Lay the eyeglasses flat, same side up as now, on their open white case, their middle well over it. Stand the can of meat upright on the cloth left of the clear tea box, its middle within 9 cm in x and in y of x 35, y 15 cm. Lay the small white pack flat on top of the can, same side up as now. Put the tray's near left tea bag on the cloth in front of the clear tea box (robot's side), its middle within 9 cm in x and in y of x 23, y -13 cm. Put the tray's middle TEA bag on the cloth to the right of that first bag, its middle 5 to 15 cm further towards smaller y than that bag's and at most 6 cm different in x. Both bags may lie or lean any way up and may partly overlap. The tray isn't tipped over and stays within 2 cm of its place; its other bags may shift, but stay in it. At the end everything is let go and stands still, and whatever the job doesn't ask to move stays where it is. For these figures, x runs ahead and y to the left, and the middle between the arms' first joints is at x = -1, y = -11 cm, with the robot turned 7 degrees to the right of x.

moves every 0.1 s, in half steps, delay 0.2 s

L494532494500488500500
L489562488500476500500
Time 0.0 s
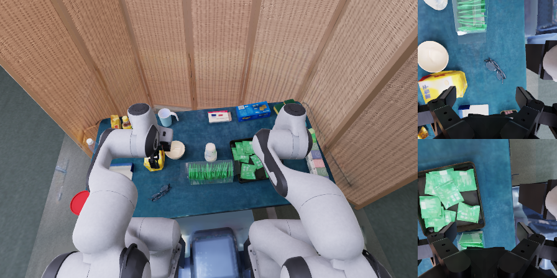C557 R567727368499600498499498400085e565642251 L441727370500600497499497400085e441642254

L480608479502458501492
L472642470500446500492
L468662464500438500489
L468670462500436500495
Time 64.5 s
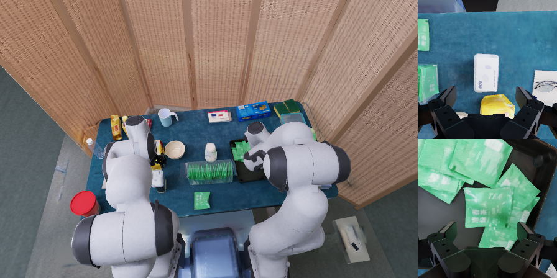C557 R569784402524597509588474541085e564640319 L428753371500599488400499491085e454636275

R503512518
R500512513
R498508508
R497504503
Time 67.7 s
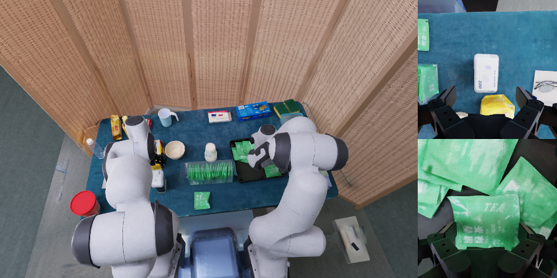C557 R573801406508600505592491538085e572649334 L428753371500599488400499491085e454636275

R485514501494498504500
R489512501494498504500
R496510501495498503500
R502508501
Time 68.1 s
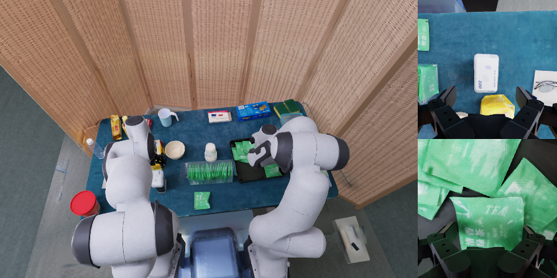C557 R572801406506600504592493539085e573650335 L428753371500599488400499491085e454636275

R504504501
hold
hold
hold
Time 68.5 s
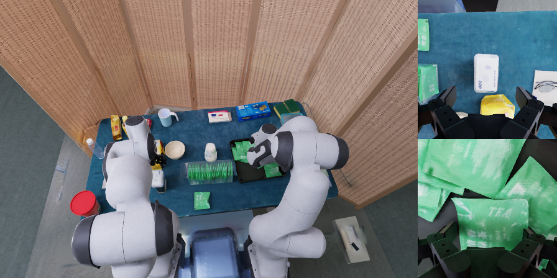C557 R571803406505600502592495540085e574650336 L428753371500599488400499491085e454636275

hold
hold
R501500498500500500460
R501498498500500500460
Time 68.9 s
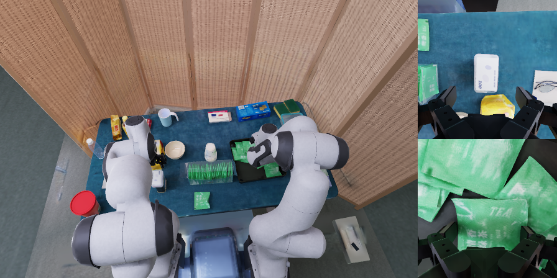C557 R572803406505600502592495540085e574651336 L428753371500599488400499491085e454636275

R501498498500500500460
R499502496500500500460
R499502496500500500460
R499502496500500500460
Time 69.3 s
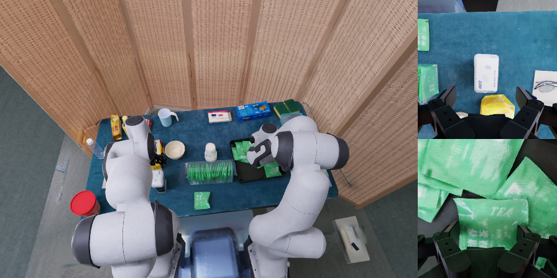C557 R572802407505600502592495540076e574650336 L428753371500599488400499491085e454636275

R499470496
R499438496
R499410496
R501388496
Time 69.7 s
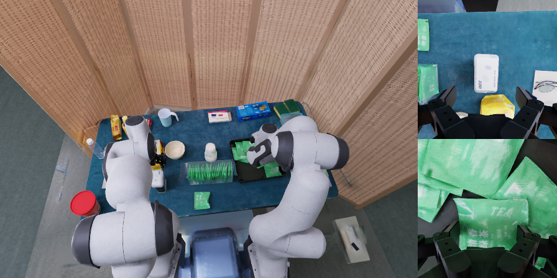C557 R572802407505600502592495539076e574650335 L428753371500599488400499491085e454636275

R504406495
R504432489
R503462484
R503482484
